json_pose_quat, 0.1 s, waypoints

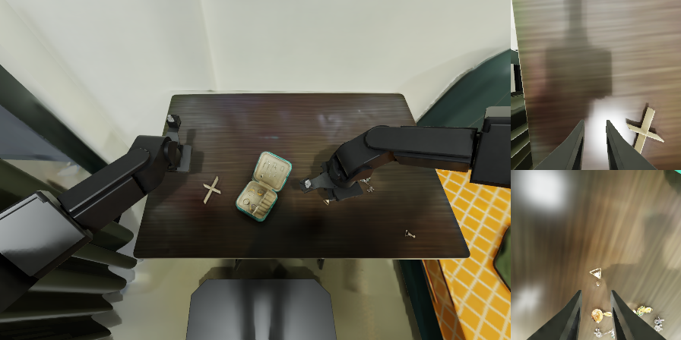R 472 -181 70, -1 2 -100, 97 24 0, 29. L 558 230 88, 37 -3 -93, -8 -100 0, 21. Base. Camera 221 24 637, 50 0 -87, 0 -100 0
{"right": {"position": [0.472, -0.181, 0.070], "rotation": [0.010, -0.617, -0.787, -0.005], "gripper": 0.029}, "left": {"position": [0.558, 0.230, 0.088], "rotation": [0.005, 0.981, -0.039, 0.189], "gripper": 0.021}, "base": [0.000, 0.000, 0.000]}

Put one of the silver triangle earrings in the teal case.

{"right": {"position": [0.479, -0.189, 0.063], "rotation": [0.022, -0.620, -0.784, -0.003]}, "left": {"position": [0.557, 0.230, 0.087], "rotation": [0.006, 0.981, -0.040, 0.188], "gripper": 0.022}, "base": [0.000, 0.000, -0.001]}
